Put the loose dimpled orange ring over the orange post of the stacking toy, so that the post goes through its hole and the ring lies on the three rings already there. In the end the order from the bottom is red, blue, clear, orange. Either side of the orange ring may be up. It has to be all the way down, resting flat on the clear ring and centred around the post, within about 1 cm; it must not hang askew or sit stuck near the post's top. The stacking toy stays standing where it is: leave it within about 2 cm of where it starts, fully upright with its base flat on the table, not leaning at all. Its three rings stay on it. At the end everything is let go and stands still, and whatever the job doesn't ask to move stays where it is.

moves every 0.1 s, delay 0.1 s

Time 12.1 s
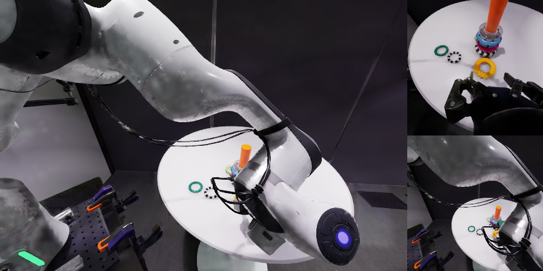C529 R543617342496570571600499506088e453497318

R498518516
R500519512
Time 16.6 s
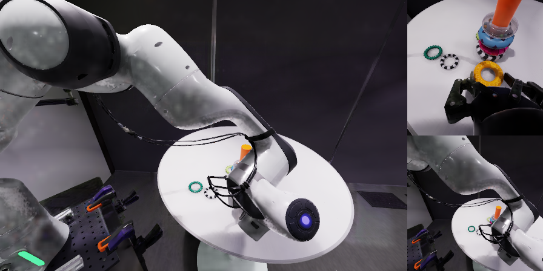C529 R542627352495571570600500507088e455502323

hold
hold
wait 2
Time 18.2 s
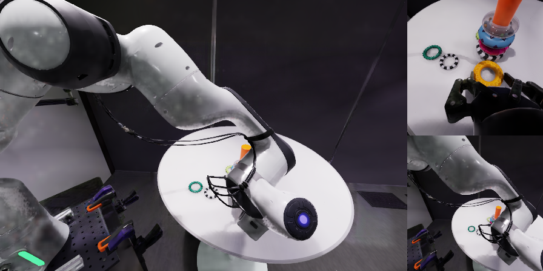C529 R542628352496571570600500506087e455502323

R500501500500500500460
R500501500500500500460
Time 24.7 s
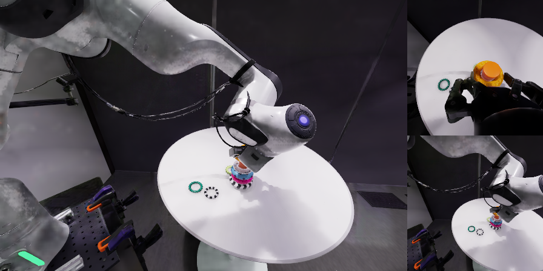C529 R543594375494572569600503506086e443486329

R505512502502500497490
R506512502502500497490
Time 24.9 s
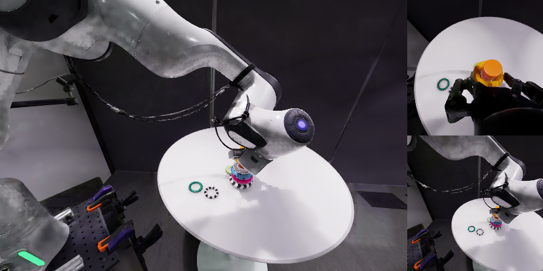C529 R543596375494572569600502506086e443487329

R505512502502500498490
R504513501502499498490
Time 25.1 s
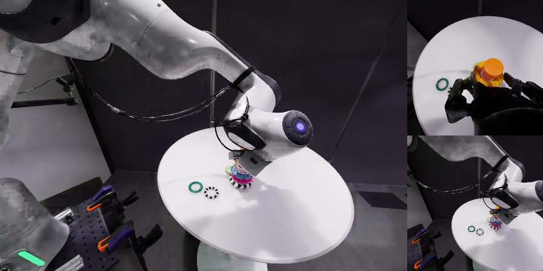C529 R543597375494572569600502506086e444488329

R505513501502499498490
R505513501503499497490
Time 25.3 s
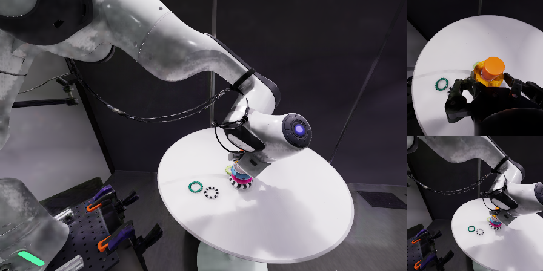C529 R543599375494572569600503506086e444489330

R506510501503500497490
R505507501502500497490
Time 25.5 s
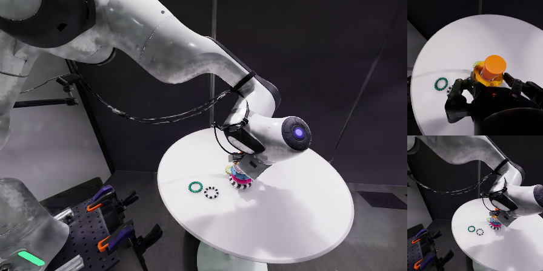C529 R543600375494572569600502506086e445489330

R505504501502500498490
R505502502502499498490
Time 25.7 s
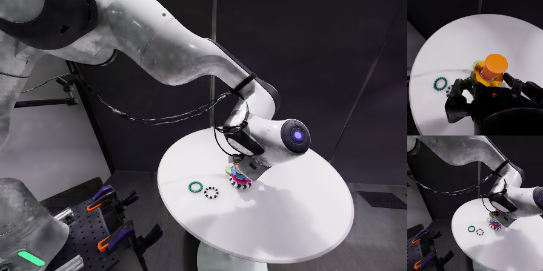C529 R543601375494572569600502506086e445490330

R505502502502499498490
R504502502502499498490
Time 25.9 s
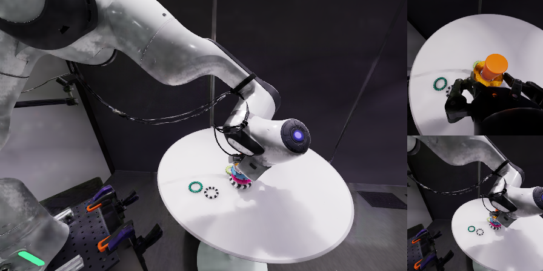C529 R543600376494572569600502506086e445490329

R503502501
R503502500
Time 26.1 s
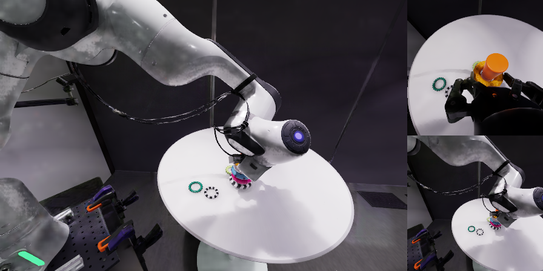C529 R544601376495571570600501507086e445490329

R502501500
hold
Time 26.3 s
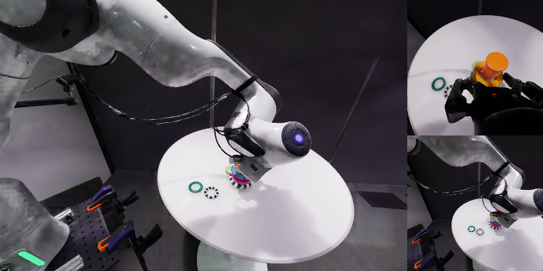C529 R544601376495571570600501507086e446490329

hold
hold
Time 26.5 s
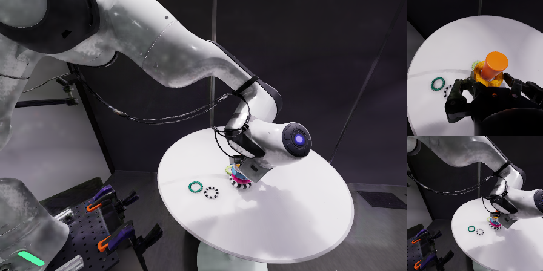C529 R544601376495571570600500507086e446490328

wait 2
R499500500500500500514
hold
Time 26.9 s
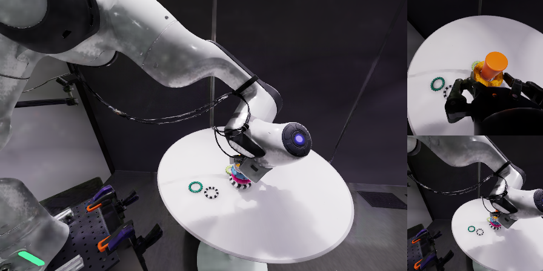C529 R544601376495571571600500507086e446490328

hold
hold
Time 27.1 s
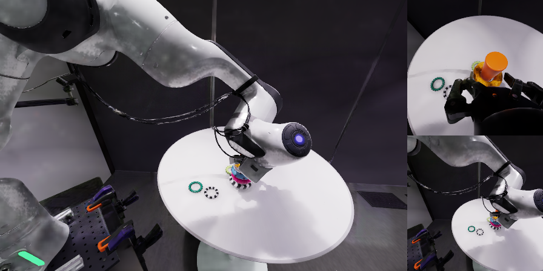C529 R545601376495571571600500507088e446490328

hold
hold
